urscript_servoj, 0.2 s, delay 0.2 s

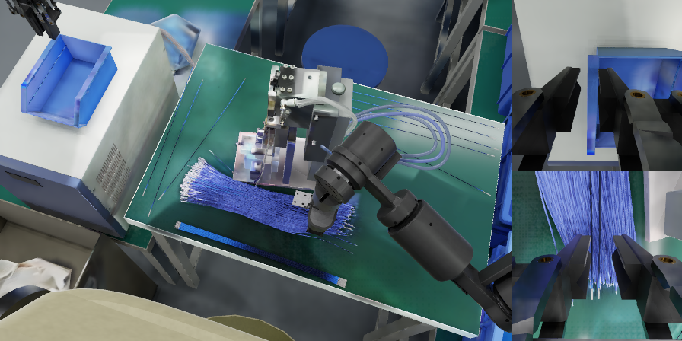R joints -36 97 28 -77 32 103 -26, 412 -63 46, 24 0 -97, 97 0 24, 19. L joints -161 -67 125 -42 -42 104 -4, 561 580 199, 0 0 -100, 1 -100 0, 16. Camera 69 -40 938, 40 13 -91, 32 -95 0
servoj([-0.6254, 1.7006, 0.4972, -1.3456, 0.5608, 1.7921, -0.4477]) # right
rq_move(192) # right
servoj([-2.8155, -1.1687, 2.1878, -0.7262, -0.7367, 1.8171, -0.0688]) # left
rq_move(203) # left

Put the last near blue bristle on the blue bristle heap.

servoj([-0.6040, 1.7014, 0.5106, -1.3598, 0.5750, 1.8245, -0.4486]) # right
rq_move(1) # right
servoj([-2.8084, -1.1671, 2.1887, -0.7320, -0.7353, 1.8159, -0.0698]) # left
rq_move(196) # left
